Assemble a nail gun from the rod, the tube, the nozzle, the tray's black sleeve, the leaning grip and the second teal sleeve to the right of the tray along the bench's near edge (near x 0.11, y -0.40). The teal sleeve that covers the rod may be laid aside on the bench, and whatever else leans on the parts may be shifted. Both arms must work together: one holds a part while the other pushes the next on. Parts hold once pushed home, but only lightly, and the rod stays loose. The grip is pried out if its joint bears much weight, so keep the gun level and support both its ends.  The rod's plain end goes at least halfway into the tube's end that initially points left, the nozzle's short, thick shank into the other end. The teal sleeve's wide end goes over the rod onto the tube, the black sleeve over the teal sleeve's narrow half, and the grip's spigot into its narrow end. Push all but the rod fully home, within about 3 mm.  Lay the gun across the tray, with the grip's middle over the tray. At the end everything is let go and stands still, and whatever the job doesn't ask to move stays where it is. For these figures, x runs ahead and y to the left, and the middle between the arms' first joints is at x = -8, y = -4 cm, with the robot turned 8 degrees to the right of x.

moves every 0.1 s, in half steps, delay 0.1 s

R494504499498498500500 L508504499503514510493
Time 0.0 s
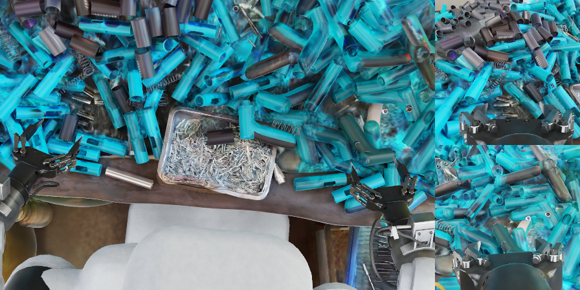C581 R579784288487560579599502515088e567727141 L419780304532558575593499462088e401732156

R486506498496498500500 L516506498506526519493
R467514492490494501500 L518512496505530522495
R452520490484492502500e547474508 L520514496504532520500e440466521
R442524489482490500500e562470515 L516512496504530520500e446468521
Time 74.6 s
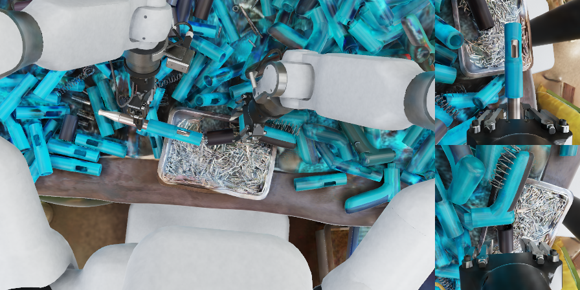C581 R506794304463592488513493401046e580653283 L457789305487588455477453415021e419655301

hold
hold
R492518497
R487532496
R485534494
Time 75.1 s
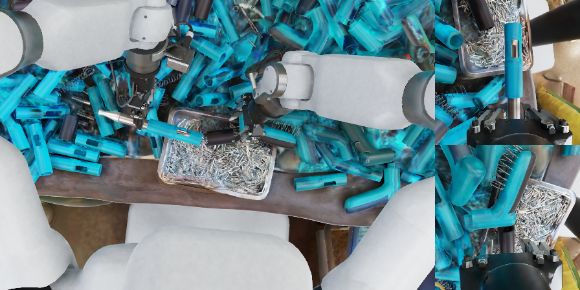C581 R505797304463592488513493401046e580655284 L457789305487588455477453415021e419655301

R490520499
R490516499
R490516499
R492516497
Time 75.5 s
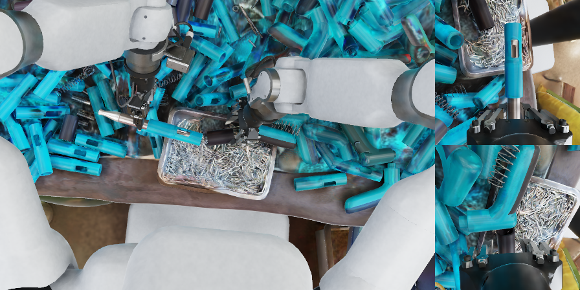C581 R503801303463592488513493401046e578659287 L457789305487588455477453415021e419655301

R494512499
R494510501
R494508501
R494508501
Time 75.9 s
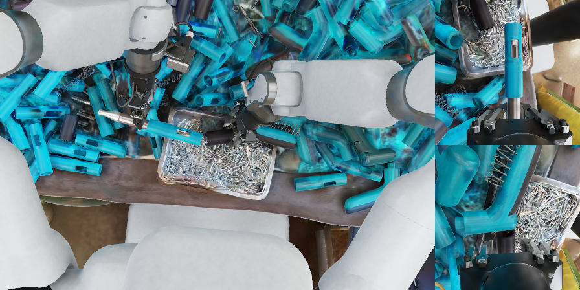C581 R503804303463592488513493401046e577661289 L457789305487588455477453415021e419655301

R494510501
R494510501
R494504501500498500460
R496500502500498500460
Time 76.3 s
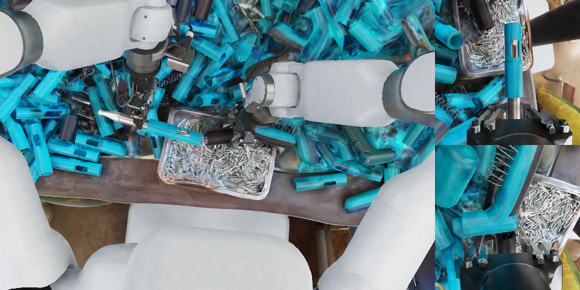C581 R502806303463592488513492401040e576662290 L457789305487588455477453415021e419655301

R496498502502500502467
R498500500502500502467
R498500498500500500467
hold
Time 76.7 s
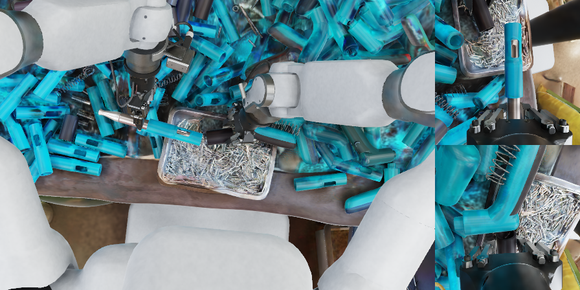C581 R502806303463592489514493401034e576662290 L457789305487588455477453415021e419655301

hold
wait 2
R502470498
R504440498500504500490
R502438502
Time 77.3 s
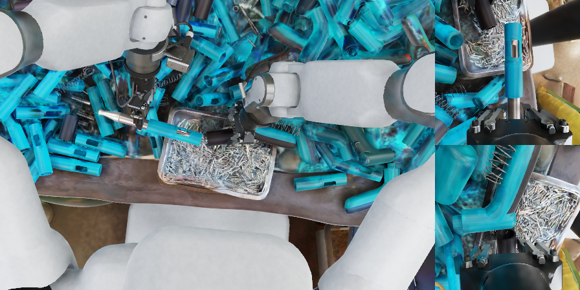C581 R502802302463592488513493401034e577660288 L457789305487588455477453415021e419655301

R514450484496516497490 L516500496
R526456469491528493490 L531500492
R517472478496518497490 L525500493
R519482477496518497490 L521500493
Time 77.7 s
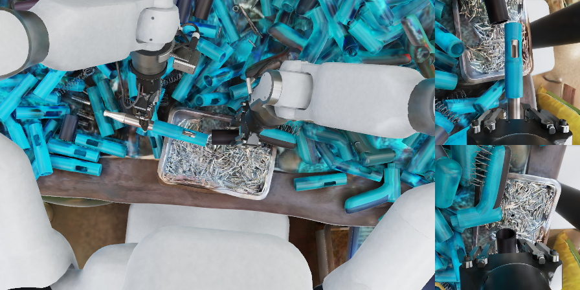C581 R505792300464593490500489401034e582652281 L461789304487588455477453415021e421655302

R527482475493524493490 L521500493
R521484477493520495490 L521502493
R514486480496518497490 L510502497
R514486482496518497490 L504502500
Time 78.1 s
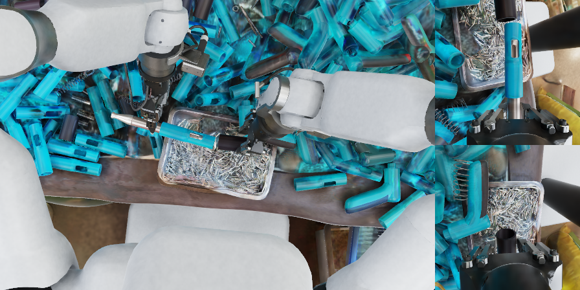C581 R509789295466594491484485402034e586649277 L464789303487588455477453415021e423655302

R512486482496514497490
R511490489496512497490
R507494493498508498490
R498498498
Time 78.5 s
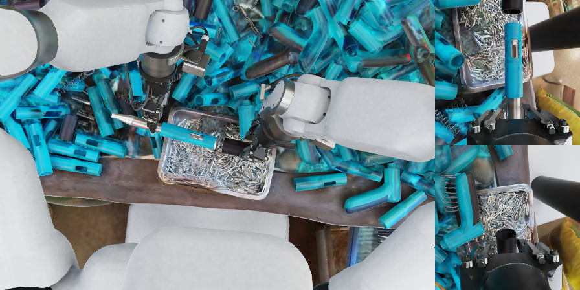C581 R511787292467594492474483405034e589648274 L464789303487588455477453415021e423655302

R492500501
R490500501
R490500503
R490500503 Le510494499
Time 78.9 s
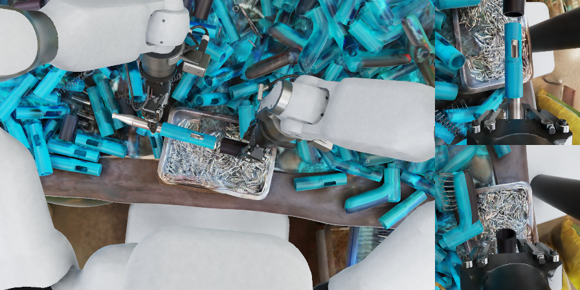C581 R509787292467594492473483405034e588648274 L465789303487588455477453415021e423655302

R494500503 Le510494499
L496498502
hold
hold
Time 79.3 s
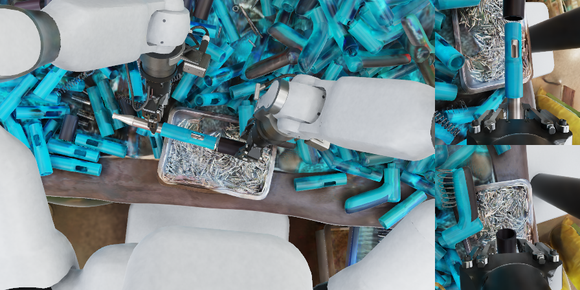C581 R508787293467594492473483405034e588648275 L465789303487588455477453415021e424655302

hold
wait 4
R496500500
R490500503500500502490
R492500503
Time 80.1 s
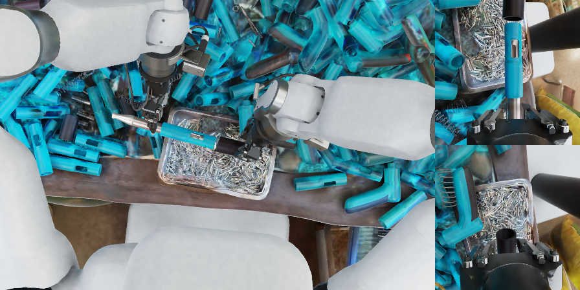C581 R508787293467594492473483405034e587648275 L465789303487588455477453415021e424655302

R492500503
R490500501
R492500501
R494500501
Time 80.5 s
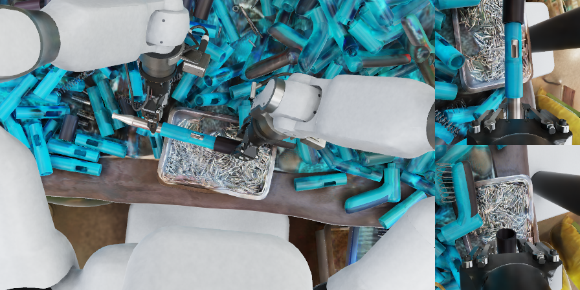C581 R506787293467594492474483405034e586648276 L465789303487588455477453415021e424655302

R494500503
R494502503
R494504503
R494504503
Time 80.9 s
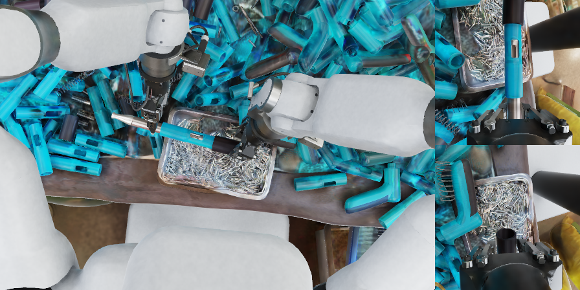C581 R505787293467594492474483405034e586649277 L464789303487588455477453415021e424655302

R496504500
R494500503500500504490
R490498503503500508490
R494498501
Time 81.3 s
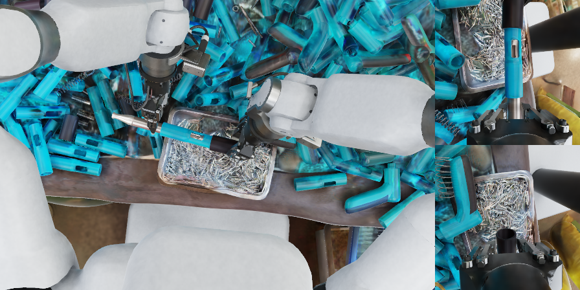C581 R504788294465593493474483405034e586649277 L465789303487588455477453415021e424655302

R494502499500500504490
R490502501501500506490
R490502503501500508490
R492502503501500506490
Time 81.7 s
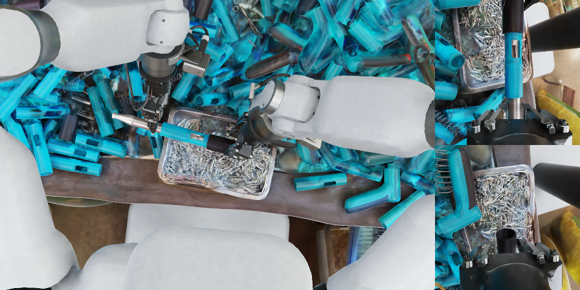C581 R502788294461592494475483405034e587651277 L465789303487588455477453415021e424655302

R492502501500500504490
R490502503
R490500503502500504490
R492500503
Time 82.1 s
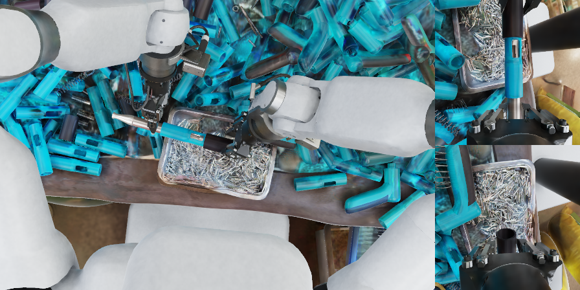C581 R500788295459591494475483405034e588652278 L465789303487588455477453415021e424655302

R492500501
R488500501
R488500503
R490500503
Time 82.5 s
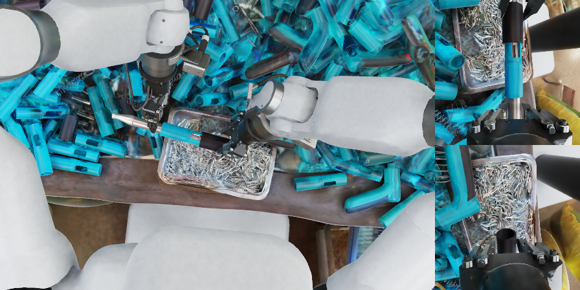C581 R498788295458590495475483405034e587653279 L465789303487588455477453415021e424655302

R488498503
R488498503
R488500503
R490500503
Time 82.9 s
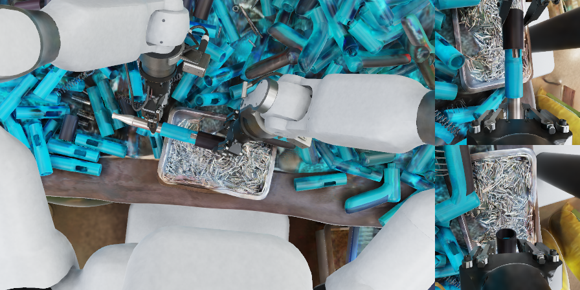C581 R496788296458590495475483405034e585653280 L465789303487588455477453415021e424655302

R488500503
R488500503
R488500503
R490500503
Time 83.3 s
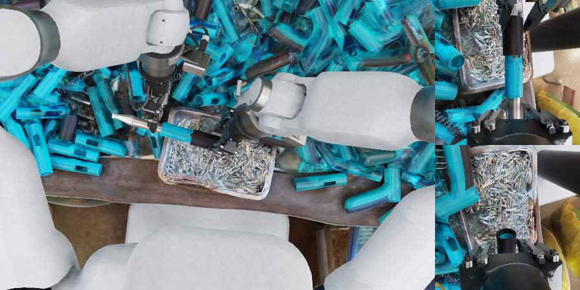C581 R494788297458590495475483405034e584653281 L465789303487588455477453415021e424655302

R490500503
R490500503
R488498503
R490500503
